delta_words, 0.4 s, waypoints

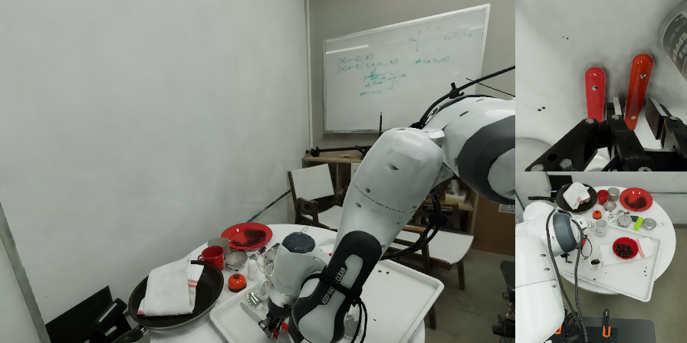R 0 622 571, -20 95 24, -74 1 -67, 25. Camera 639, -2 26 97, 100 7 0

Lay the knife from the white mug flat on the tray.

R right 4 up 56 away 8 tipnear 1 ccw 6 tipright 1 open 1
